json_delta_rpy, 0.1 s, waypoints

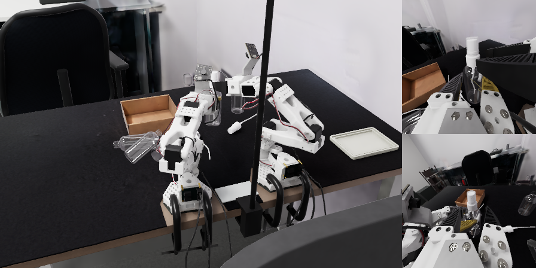R 155 -27 186, 81 51 -27, 47 -86 -22, 45. L 163 -6 148, 79 -54 -31, -57 -82 -2, 40. Camera -698 326 620, 80 -28 -53, -33 -94 0

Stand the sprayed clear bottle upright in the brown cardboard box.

{"right": {"position": {"x": -22.2, "y": -34.1, "z": 20.4}, "rotation": {"roll": -3.1, "pitch": 0.8, "yaw": -4.4}, "grip": 0.41}, "left": {"position": {"x": 18.3, "y": 6.9, "z": 3.3}, "grip": 0.25}}
